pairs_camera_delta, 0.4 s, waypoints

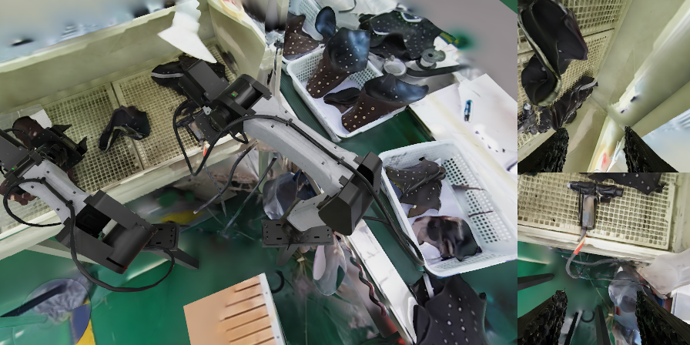R -103 -120 683, -24 -5 97, 82 -55 18, 55. L -495 -104 732, -3 -58 82, -55 -67 -50, 44. Camera 880, 0 -42 -91

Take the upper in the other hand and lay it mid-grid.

R: position x=+0 y=-1 z=+0 rotation rx=+0.1 ry=+0.2 rz=-0.2 grip=+1 | L: position x=+5 y=-3 z=-7 rotation rx=+0.9 ry=+0.4 rz=+2.0 grip=+1
